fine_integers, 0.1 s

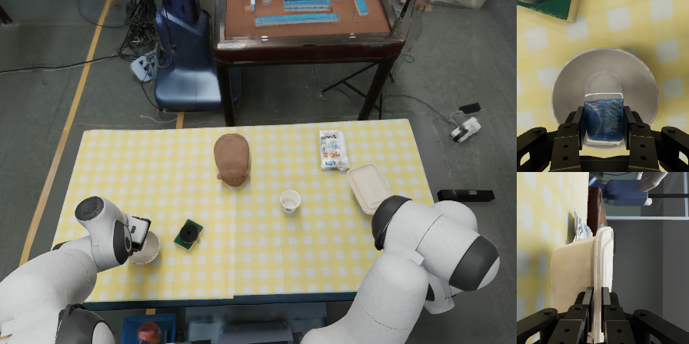R 417 -500 96, 96 26 -7, 7 2 100, 7. L 377 348 105, 0 0 -100, -97 26 0, 31. Camera 79 -49 1147, 45 -2 -89, -7 -100 -1
41659,-50008,9640,11196,14624,13640,685,37732,34846,10473,-19119,24913,52,3057

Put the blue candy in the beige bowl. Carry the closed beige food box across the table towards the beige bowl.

41601,-49876,10041,11149,14616,13696,0,37671,34793,10247,-19129,24967,78,844
